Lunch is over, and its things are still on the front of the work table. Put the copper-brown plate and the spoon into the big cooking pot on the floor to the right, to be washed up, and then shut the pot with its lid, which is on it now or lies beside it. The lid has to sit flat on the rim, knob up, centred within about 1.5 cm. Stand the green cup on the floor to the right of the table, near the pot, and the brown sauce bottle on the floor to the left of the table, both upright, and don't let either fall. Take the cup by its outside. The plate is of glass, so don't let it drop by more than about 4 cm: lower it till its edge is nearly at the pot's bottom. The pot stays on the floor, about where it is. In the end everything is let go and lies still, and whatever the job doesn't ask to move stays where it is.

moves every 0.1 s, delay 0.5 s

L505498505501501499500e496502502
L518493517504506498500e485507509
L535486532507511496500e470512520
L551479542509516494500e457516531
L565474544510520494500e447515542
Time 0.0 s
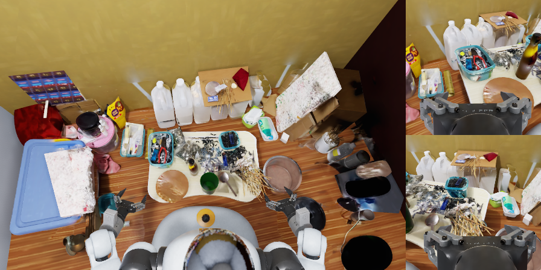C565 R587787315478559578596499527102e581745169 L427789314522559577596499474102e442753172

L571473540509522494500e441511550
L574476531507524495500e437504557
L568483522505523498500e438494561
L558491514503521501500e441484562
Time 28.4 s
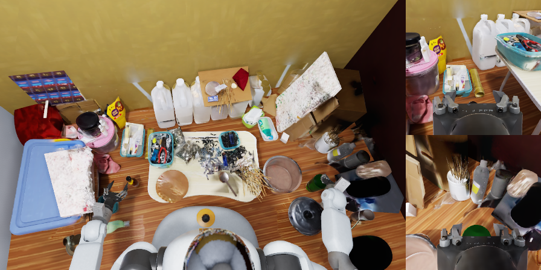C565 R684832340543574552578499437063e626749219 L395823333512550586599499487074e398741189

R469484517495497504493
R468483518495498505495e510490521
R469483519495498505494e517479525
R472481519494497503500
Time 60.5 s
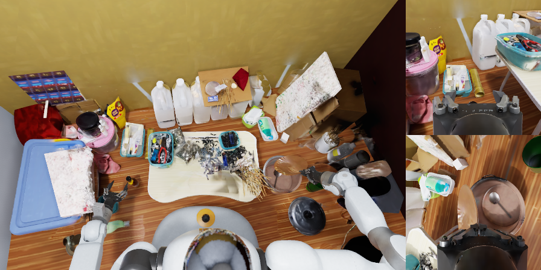C565 R635817345477587543540549422003e647699240 L395823333512550586599499487075e398741189

R501539499e494529508
R501538499
R502538499
R502537500
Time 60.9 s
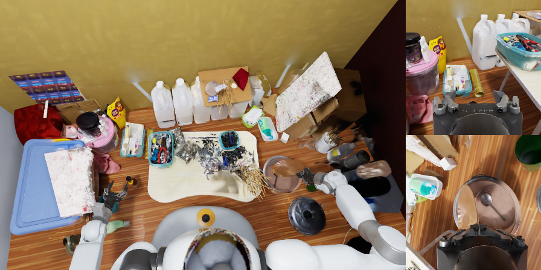C565 R635831346480590540539544419003e646707246 L395823333512550586599499487075e398741189

R502538499
R502535498e489529506
R503524498e491522501
R503519499
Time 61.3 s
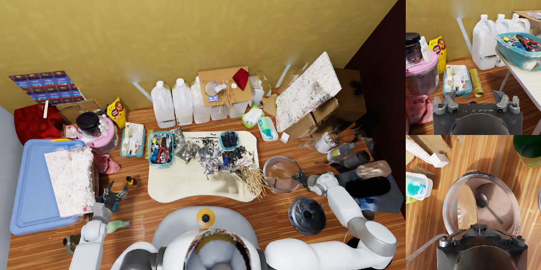C565 R634846347481590539539544419003e643718251 L395823333512550586599499487075e398741189

R503517501
R501516501
R502514500
R503512498
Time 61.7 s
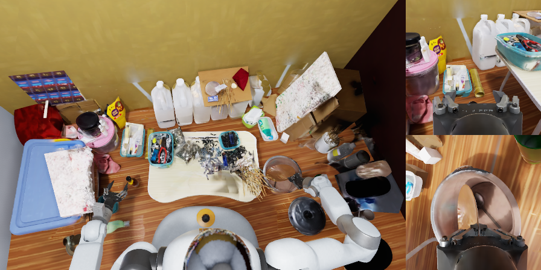C565 R634858347481590539540543419003e640727255 L395823333512550586599499487075e398741189

R502508498
R501506499e496508498
R501507499e496509498
R501507500
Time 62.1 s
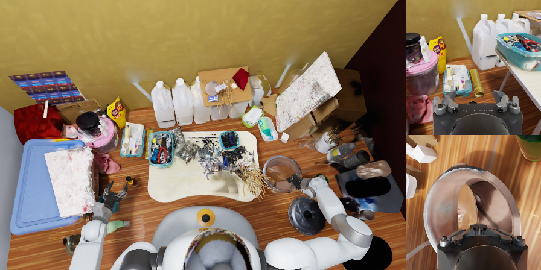C565 R634865348481590539539544419003e637733256 L395823333512550586599499487075e398741189

R502507500
R502506500
R502505500
R502502500
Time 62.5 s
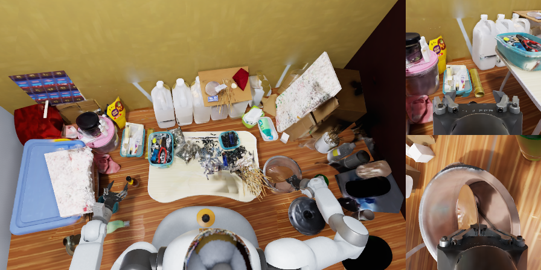C565 R634868348481590539539543419003e635736257 L395823333512550586599499487075e398741189

hold
hold
hold
R501500500500500500519
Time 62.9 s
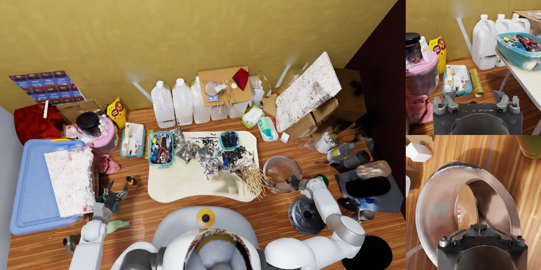C565 R634871348481590539539543419003e634738257 L395823333512550586599499487075e398741189

R501501500500500500519
R501501499500500500515
R500501499500500500505
hold
hold
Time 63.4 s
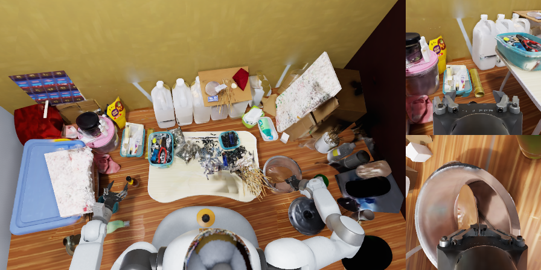C565 R634871348481590539539543419005e634739257 L395823333512550586599499487075e398741189

hold
R499501499499500499500
R499502498497500499500
R499503498496500498500
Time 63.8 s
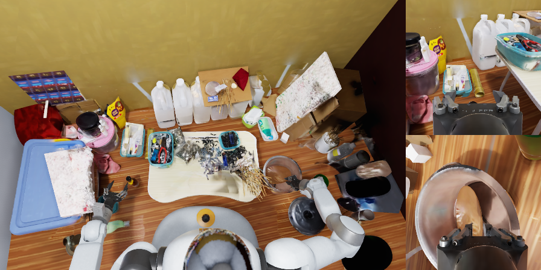C565 R634871348481590539538543418021e634739258 L395823333512550586599499487075e398741189

R499503499495500498500
R500505498493500497500
R501506498491500496500
R501506498490500495500
R502506498490500495500
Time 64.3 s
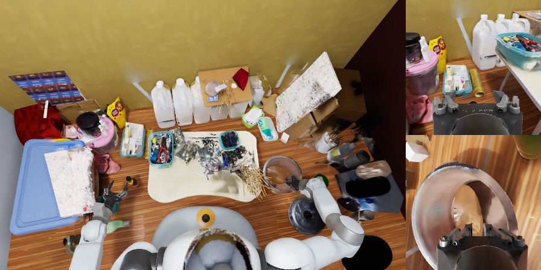C565 R634872347482591537539541418022e634739258 L395823333512550586599499487075e398741189

R502503499491500496500
R503501498492500496500
R504493499495501497500
R502487500497501498500
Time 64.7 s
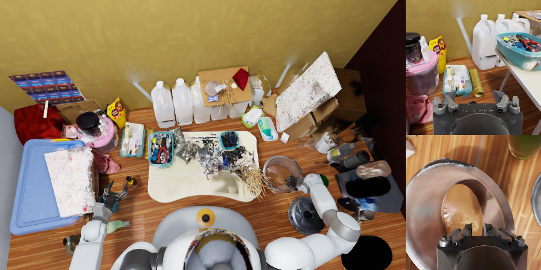C565 R635874345487595527541530414022e632740261 L395823333512550586599499487075e398741189

R504474499e511489486
R503463500e516484480
R505452495502499500511
R504446490503498500511
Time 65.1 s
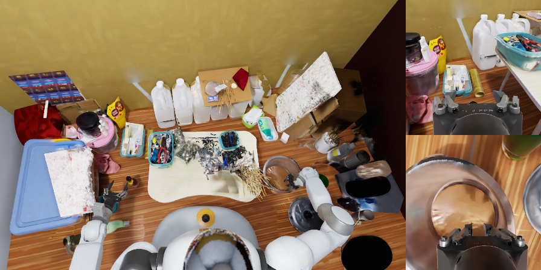C565 R635876344493599513542515411022e629741266 L395823333512550586599499487075e398741189

R508444484503498499524
R507445481503497498518
R507451479502497498524e515461468
R505456481502497499516e511464472
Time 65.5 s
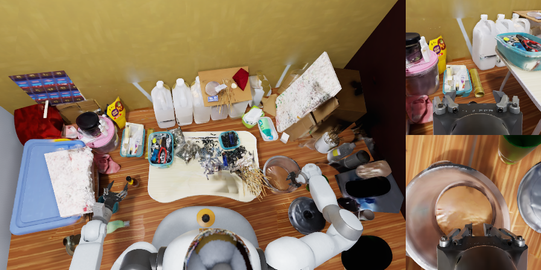C565 R635867343494599511542513410022e632738263 L395823333512550586599499487075e398741189

R503474488501498500510
R503491494
R500499497
R501499498
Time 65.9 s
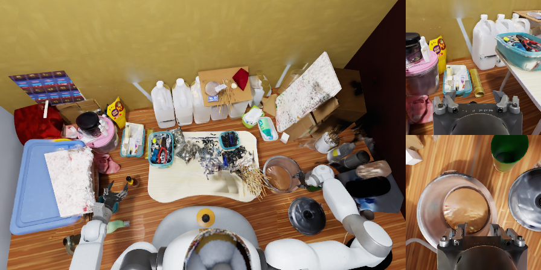C565 R638842338494598516545517412048e643720250 L395823333512550586599499487075e398741189

R502499499
R503500499
R503500499
R502500499
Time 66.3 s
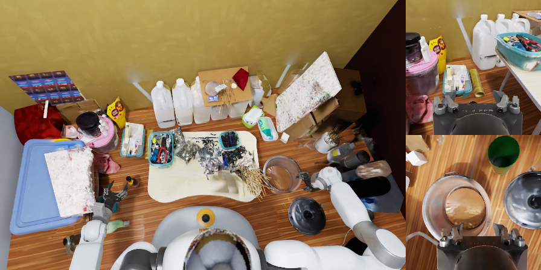C565 R639833334494598518547519414061e645712244 L395823333512550586599499487075e398741189

hold
hold
hold
R506507496500501498500e500501500
R520528485500501493500e499505501
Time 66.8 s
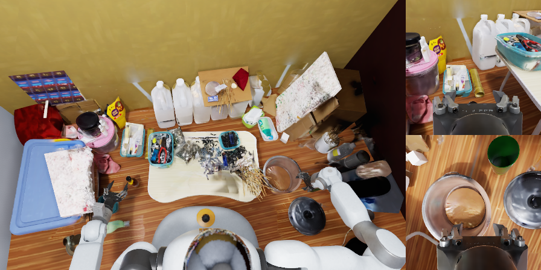C565 R639833334494598518547519414061e645712244 L395823333512550586599499487075e398741189

R535554466500500487500e498510501
R544573447499497483500e497514501
R547576434499492481500e496517501
R543569430500485482500e496518500
R530559430500479485500e496517499
R515547436500476488500e496515499
R502534448499478493500e496513499
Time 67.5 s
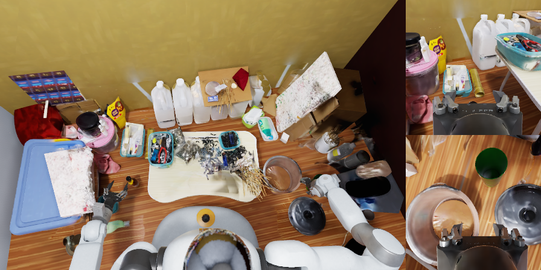C565 R648843330505598521548516414061e645713244 L395823333512550586599499487075e398741189

R496521463498486497500e498508499
R498509483499495499500e499504499
R498504495
R498502500
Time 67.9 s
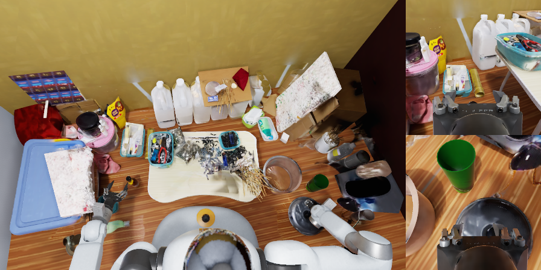C565 R667871305526592531571504430061e643720244 L395823333512550586599499487075e398741189

R498501501
R498501501
R498501500
R498501500
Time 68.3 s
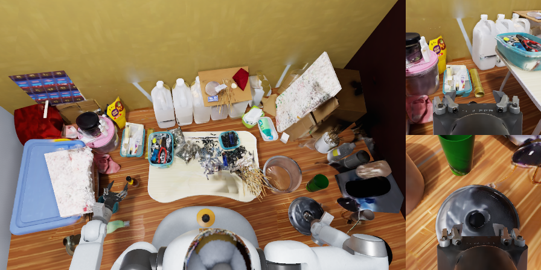C565 R667878293525591534582499442061e643723243 L395823333512550586599499487075e398741189

hold
hold
hold
hold
R502508502
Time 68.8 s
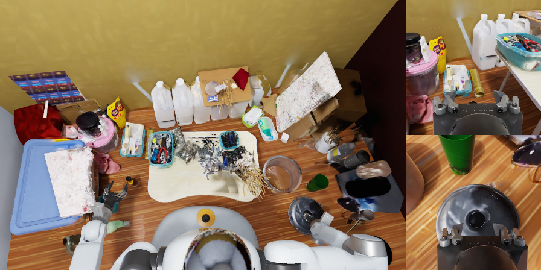C565 R667878293525591534582500442061e642724244 L395823333512550586599499487075e398741189

R505516505
R508523508
R511526511
R510521510
R508514507
R506506504500500499460
R503501503500500500460
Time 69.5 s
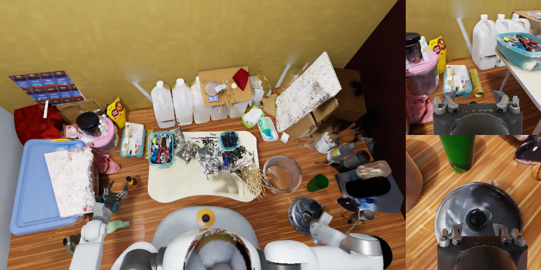C565 R667883294524591534582500443061e641728244 L395823333512550586599499487075e398741189

R501499502500500500460
R501499501500500500460
R501499501500500500460
R501499501500500500460
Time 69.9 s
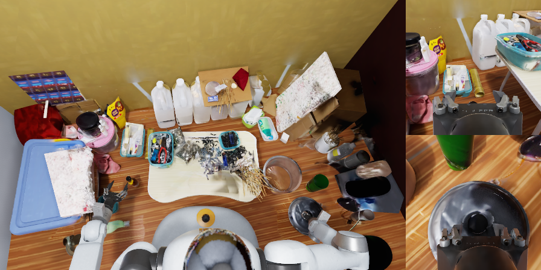C565 R669891297524591534582500443061e637737247 L395823333512550586599499487075e398741189

R501488501
R501476501
R503473501
R500476502
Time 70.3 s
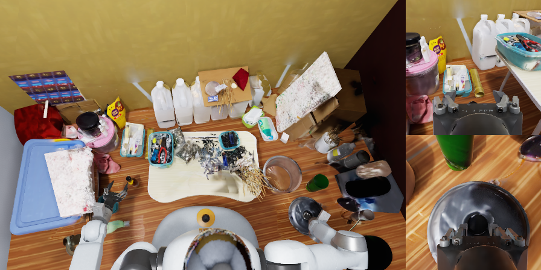C565 R670891297524591534582500443040e637737247 L395823333512550586599499487075e398741189

R498487502
R500495503
hold
hold
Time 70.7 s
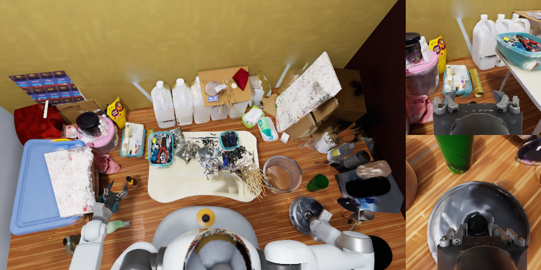C565 R670887297524591534582499443040e639733246 L395823333512550586599499487075e398741189

hold
hold
hold
hold
